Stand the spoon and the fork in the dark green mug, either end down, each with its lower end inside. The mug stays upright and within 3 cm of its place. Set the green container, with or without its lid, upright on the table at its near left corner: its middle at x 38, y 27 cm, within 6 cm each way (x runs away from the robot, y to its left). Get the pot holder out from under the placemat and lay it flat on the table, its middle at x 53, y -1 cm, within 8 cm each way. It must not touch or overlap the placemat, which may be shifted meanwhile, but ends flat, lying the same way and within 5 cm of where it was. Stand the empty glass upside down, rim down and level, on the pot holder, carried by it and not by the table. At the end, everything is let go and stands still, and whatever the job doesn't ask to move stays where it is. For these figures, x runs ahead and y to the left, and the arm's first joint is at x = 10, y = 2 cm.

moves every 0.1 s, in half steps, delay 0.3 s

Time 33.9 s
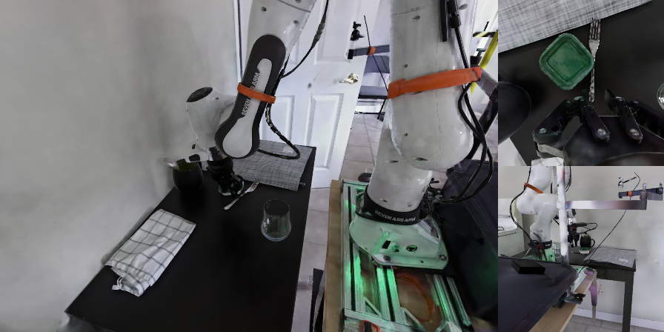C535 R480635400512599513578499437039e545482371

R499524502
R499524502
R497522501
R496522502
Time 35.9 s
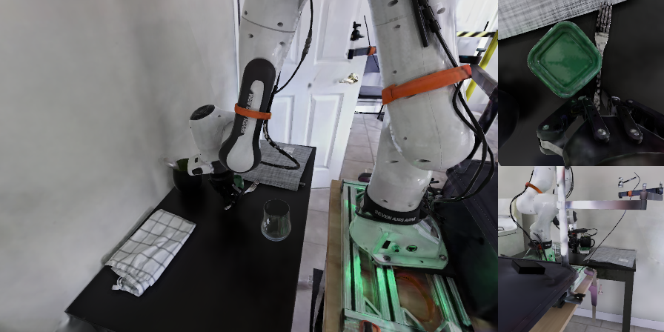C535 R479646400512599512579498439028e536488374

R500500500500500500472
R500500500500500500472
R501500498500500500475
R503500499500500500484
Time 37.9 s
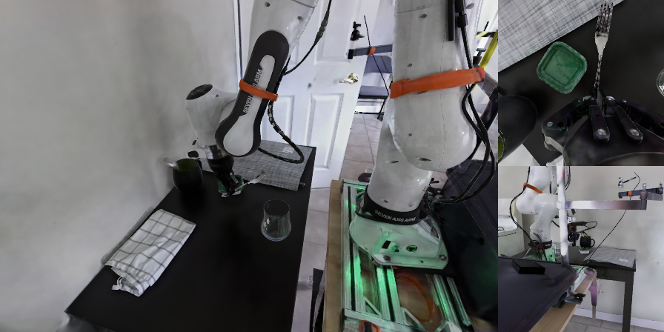C535 R480630399512598515564504423007e548480369

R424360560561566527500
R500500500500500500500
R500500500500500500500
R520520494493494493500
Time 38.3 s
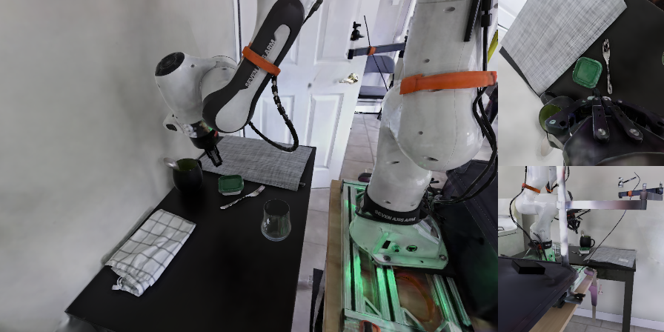C535 R469603407513589543536536414000e557476364

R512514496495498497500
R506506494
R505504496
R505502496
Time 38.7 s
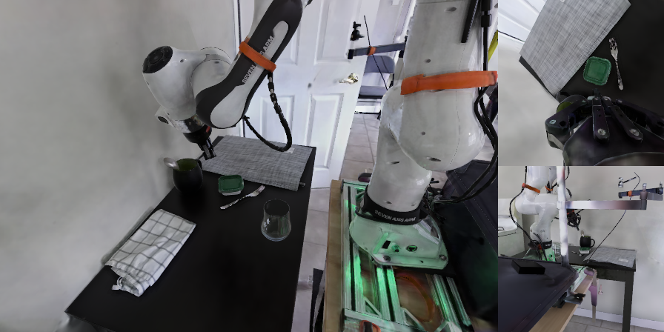C535 R468603408514588545535538414000e556476363

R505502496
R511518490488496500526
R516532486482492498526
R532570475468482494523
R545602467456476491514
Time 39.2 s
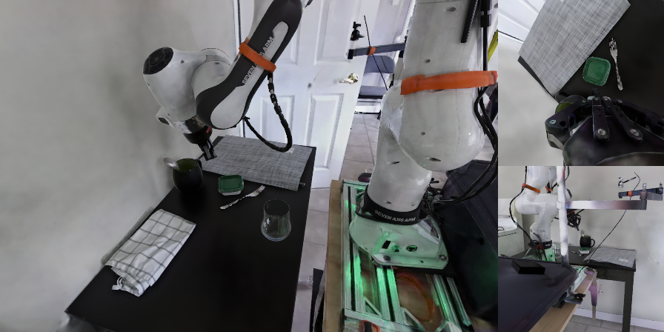C535 R468604407513589543536536414003e556477364

R552630462448472488505
R552644462446470487500
R539640473459476490500
R525634480471482493500
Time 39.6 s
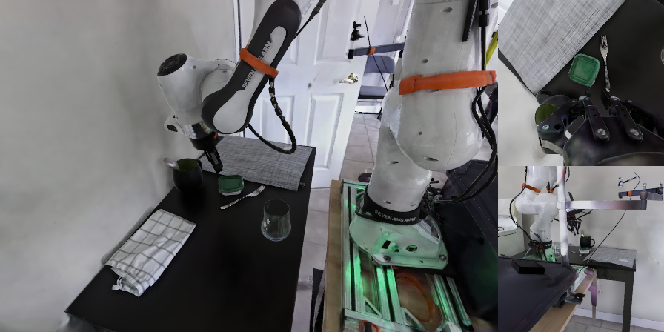C535 R474616402513596525546517413026e553478366

R508604484483490496500
R500578486491494499500
R493544488
R489518491
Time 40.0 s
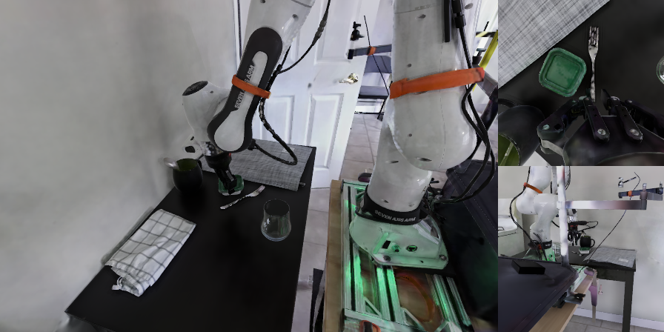C535 R480633400515598510554500416026e546482370

R487502494
R489498495
R489498495
R492498495
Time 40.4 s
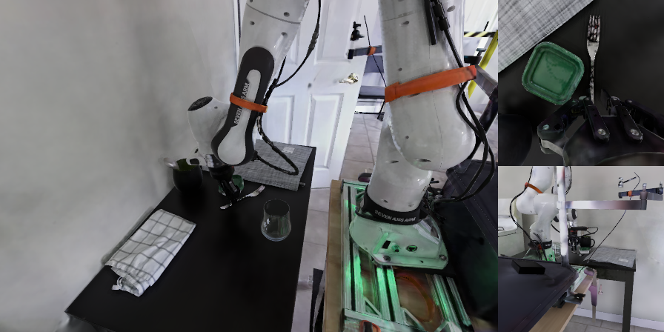C535 R481641399515599508556498417026e540485372

R493498496
hold
hold
hold
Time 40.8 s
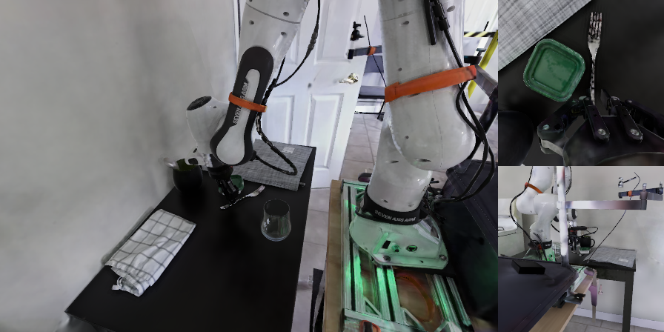C535 R480641398514599508556499417026e540486372

R504502500
R504502500
hold
hold
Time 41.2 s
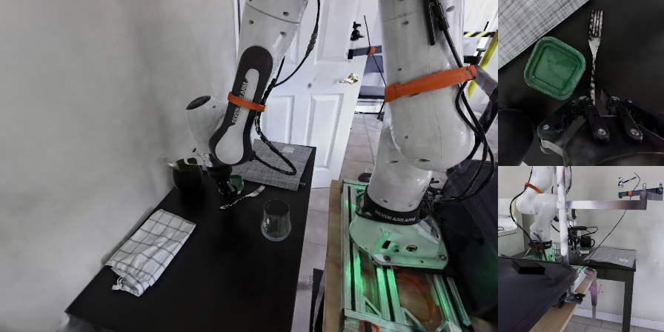C535 R479641398514599508556498417026e540486372

hold
hold
hold
hold
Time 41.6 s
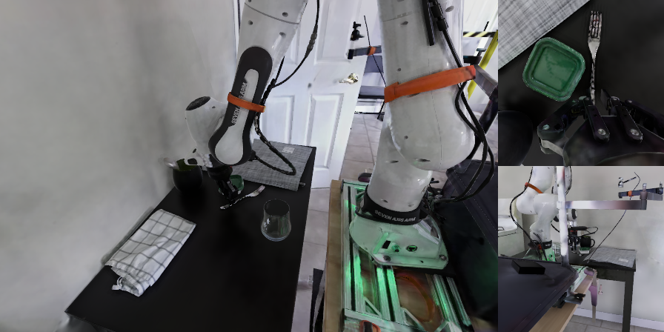C535 R479641398515599507556498417026e539486372

R498504499
R498510499
R497516501
R497522501
R494522501
R492520502
R492520502
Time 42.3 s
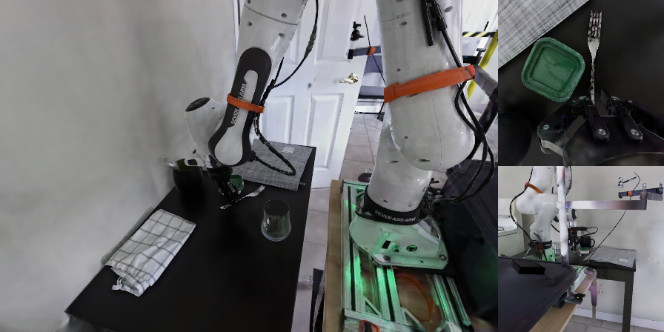C535 R480642398516599507556497417026e539486372

R492518502
R492518502
R489516502
R489516502
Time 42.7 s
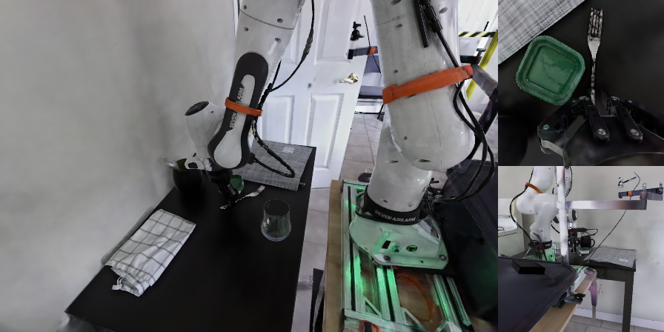C535 R480645398517598507556496417026e536488373

R489518502
R491518504
R492520502
R500500500500500500500
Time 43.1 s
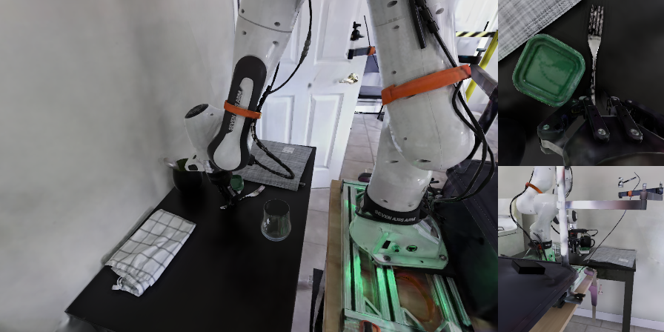C535 R480646398518598507556496417026e535489373

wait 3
R500500500500500500474
R500500500500500500474
R500500500500500500477
R500500500500500500486
R502498497503500502489
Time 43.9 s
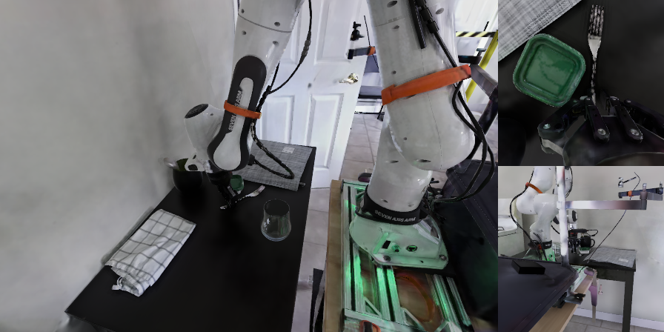C535 R480646398518598507556496417018e535489373

R504496493505500503489
R509494486506500506489
R513494483506500506490
R517492480507500507490
R520492480507502507490
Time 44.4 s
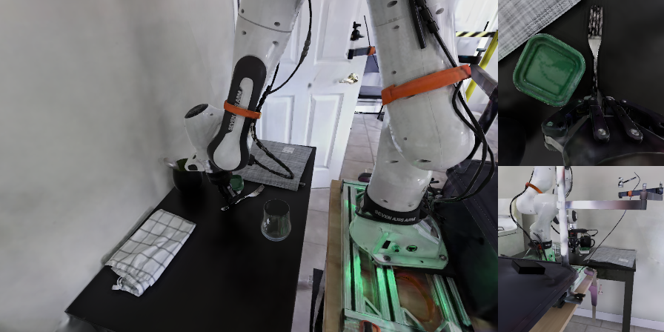C535 R480646398518598507556496418011e536488373

R521492478507502507490
R521492478506502506490
R519492481506502506490
R516492486506502506490
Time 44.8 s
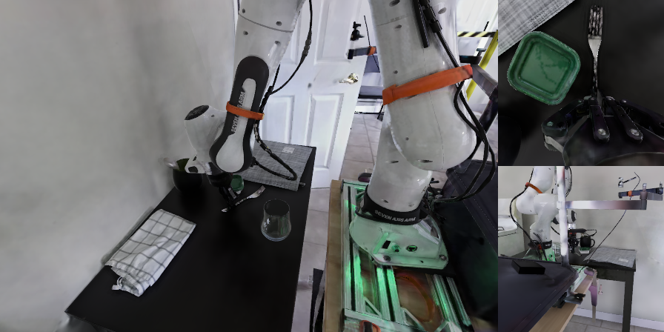C535 R481646396517598508557496418011e536488372

R513492491505502508490
R509492494505502508490
R508492495505502508490
R507492497506502506490
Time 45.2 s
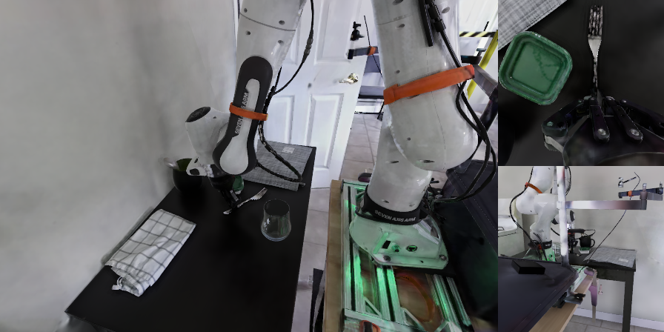C535 R482646393518598508557497418011e537487371

R507492497506502506490
R507492497504502505490
R506492499
R502492501
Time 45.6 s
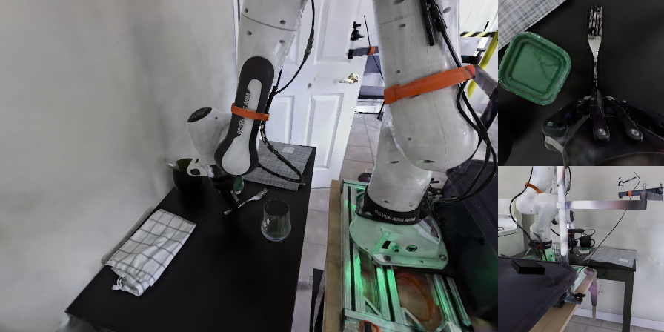C535 R483646393517598509557498418011e537487371

R499494502
R496496502
hold
hold
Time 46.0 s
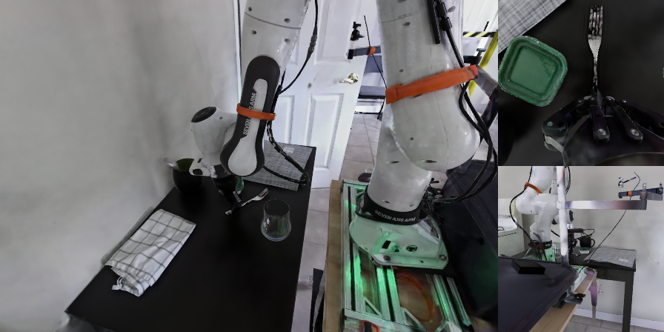C535 R484645393515598510556500417011e538486370

hold
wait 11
R500504500500500500514
R500504500500500500511
R505502503500500500511
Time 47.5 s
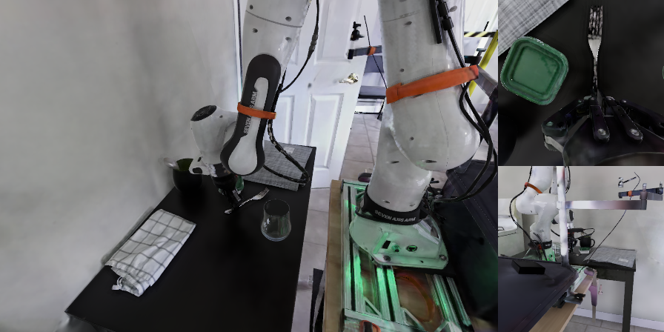C535 R484644393514598510556500417011e539486370

R509502508
R511500509
R514500511
R519500512
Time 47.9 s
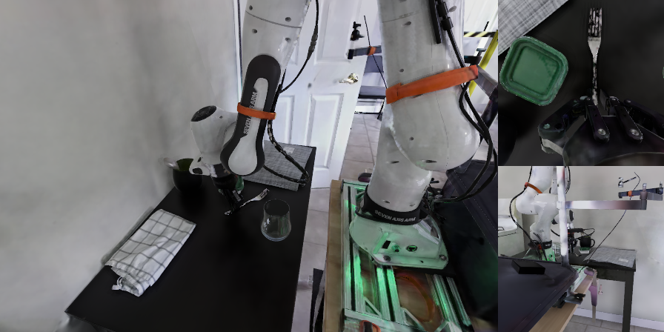C535 R484645393515598510556500417022e538486370

R523500512
R526500512
R527500513
R527498513
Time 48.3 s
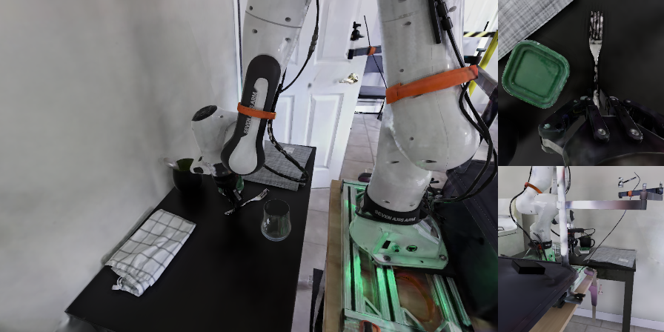C535 R484645394515598510555500417022e538486370

R527496513
R525494513
R526494512
R526492512498496503500
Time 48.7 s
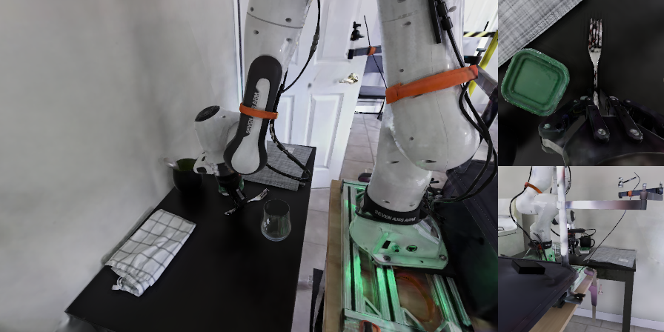C535 R487646396516598510555500416022e539486371

R527492513498496503500
R526490512498496503500
R524492511500496504500
R500500500500500500500
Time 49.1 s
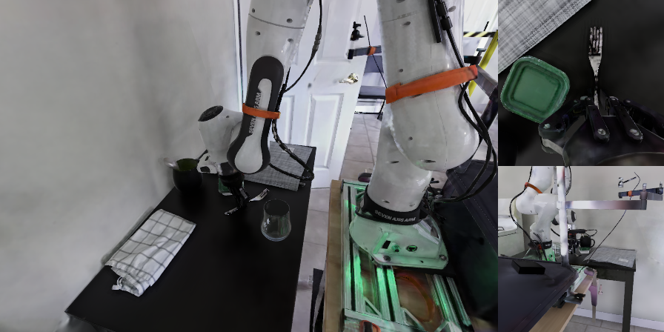C535 R489646398517598510555499416022e539486371

R500500500
hold
hold
hold
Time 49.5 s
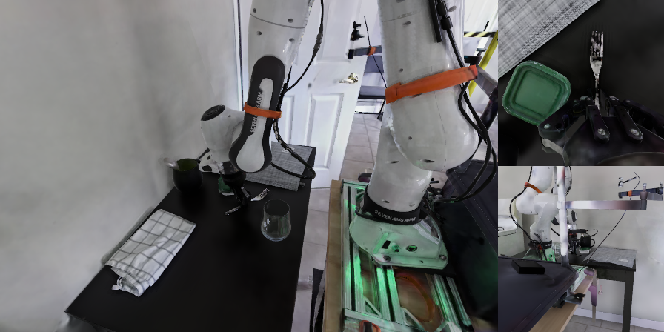C535 R490646399517598511555500417022e539486372

hold
R501500498500500500478
R501500498500500500478
R501500498500500500481
R501500498500500500491
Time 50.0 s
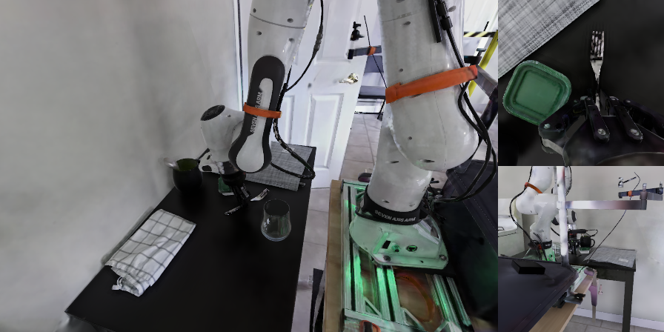C535 R490646399517598511555500417021e539486372

R501500498500500500493
R501500498500500500493
R501496498500500500493
R501494498
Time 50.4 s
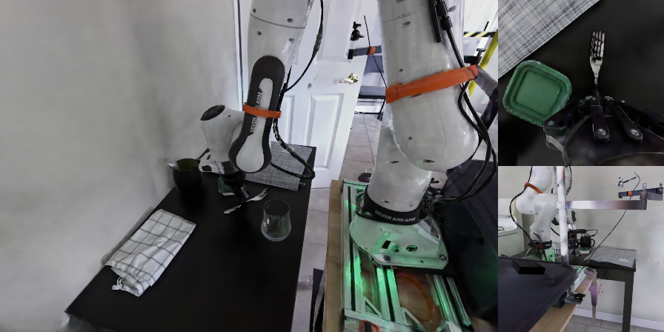C535 R490646399517598511555500417007e539486372

R501480498502502501493
R501466498503504502493
R500440500507508504493
R502416501510512506493
R496392507518518509493
R494378510523524512493
R485370516531530515493
R476370523535536515493
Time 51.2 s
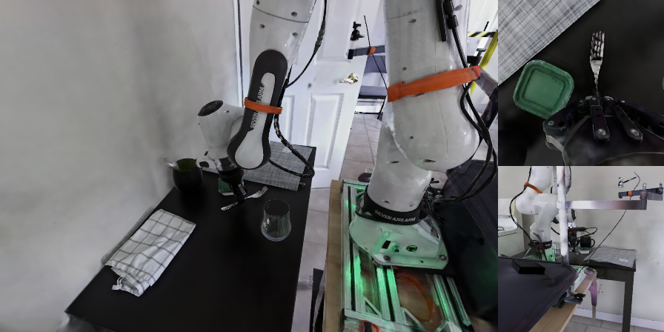C535 R488641399515598513551503414007e543483370

R463374529543540518493
R449376536546544520493
R438384541546546525493
R433394545547546527493
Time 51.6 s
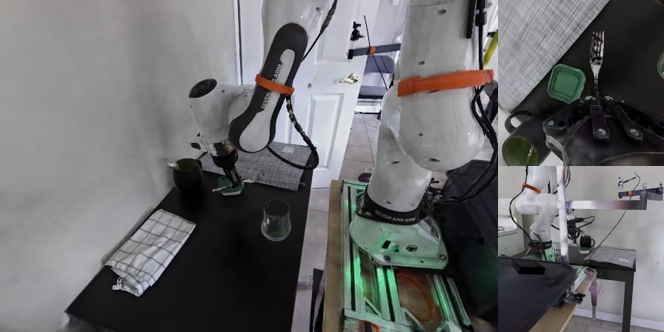C535 R483625402512596526537520409007e554478366

R432406547542546534493
R432418544541544540493
R434430544537540547493
R434440544535538553493
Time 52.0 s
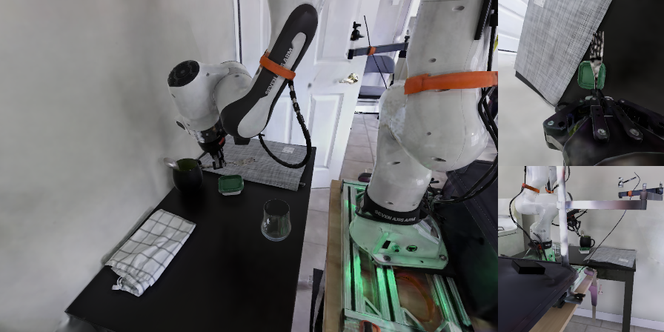C535 R472607409508587548509547412007e559476363

R437448543532536558493
R437454540530536561493
R439462537524534563493
R438468534520532565493
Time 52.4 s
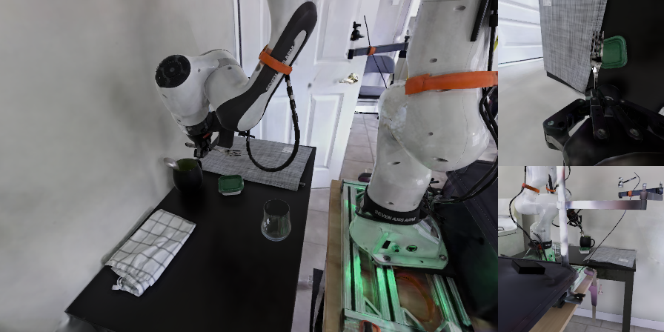C535 R462597416496577563477561424007e559476363

R441476533515528566493
R442482532511524569493
R447490531505522570493
R450494530502518572493
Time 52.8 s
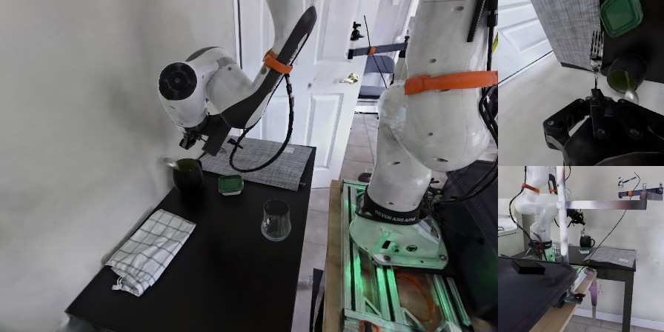C535 R454591421485567573448557437007e558476363

R452498527499516573493
R453500525498514570493
R460504522495512561493
R465504521496510552493
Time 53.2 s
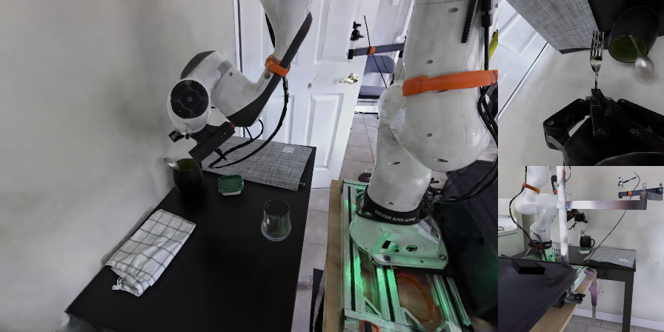C535 R447588426472554579422536448007e555477364

R475502517498508537493
R481502514500506526493
R489502510500504514493
R493502507503502507493
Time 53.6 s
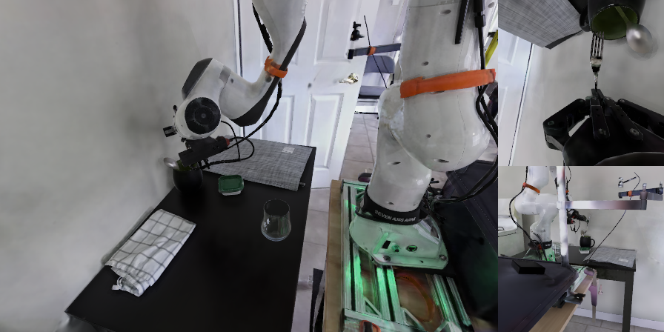C535 R442587428461544581412508453007e552478364

R495504504
R496504502
R497506501
R498506499
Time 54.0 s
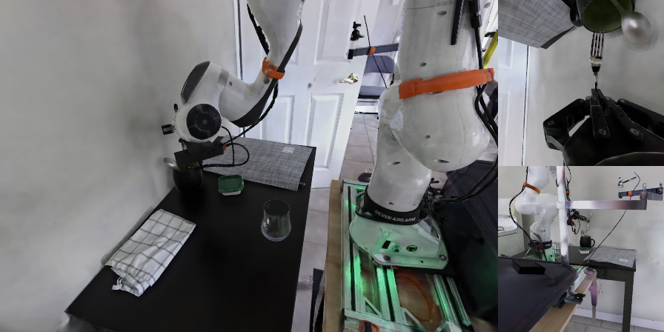C535 R440587430459540582410500456007e550479364

R498504499
hold
hold
hold
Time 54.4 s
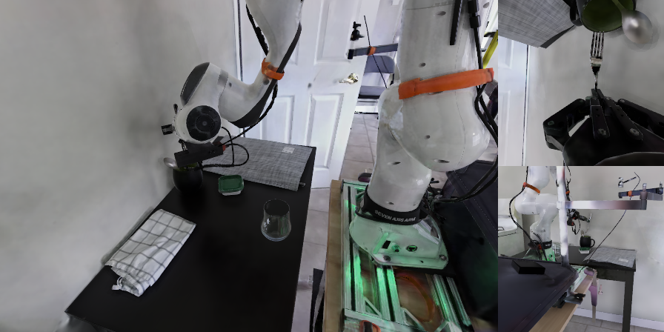C535 R440587430459540582411500455007e549479364

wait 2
R502510501
R502520501
R503546499
R504568498
R505590496
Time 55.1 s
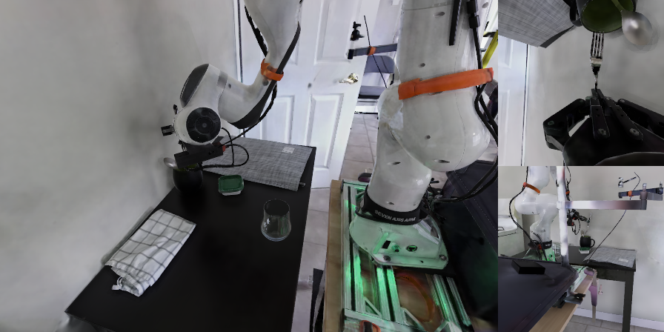C535 R440588430459539582411501455007e548480364

R503604495
R502604494
R497598493
R494584494
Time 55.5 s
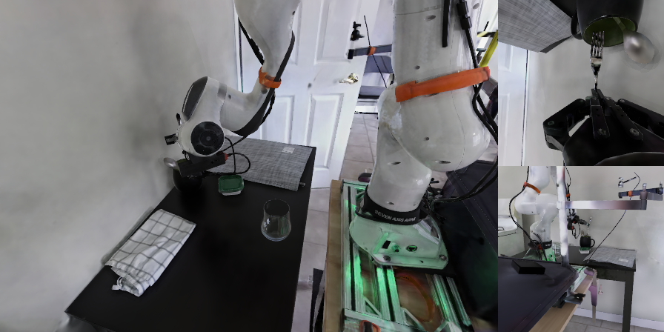C535 R441597430459539582411501455007e543482365

R493570496
R492550497
R494534498
R495518497e492510516
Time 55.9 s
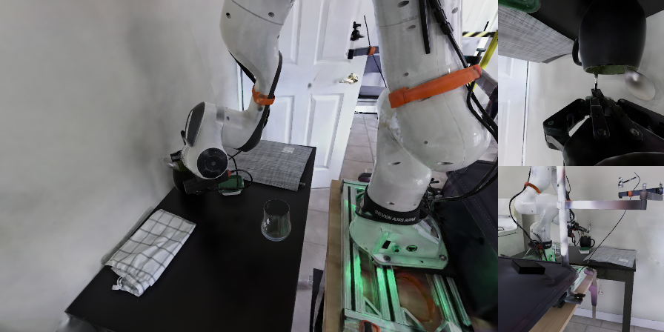C535 R441611429459539582411501455007e534488365

R498508496e499502516
R499504497
R503502502
R503502502
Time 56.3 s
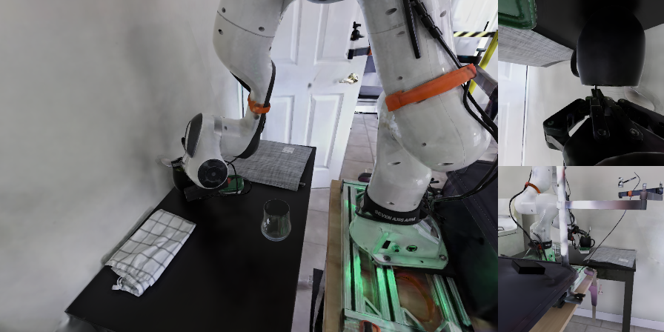C535 R441616429459539582411501455007e530491365

R503502502
R503502502
hold
hold
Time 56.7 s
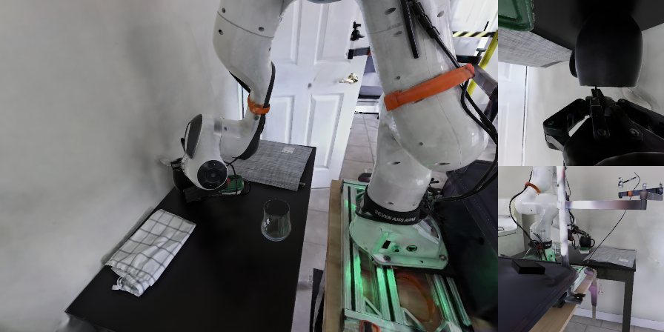C535 R440616429459539582411501455007e530492366

hold
hold
hold
hold
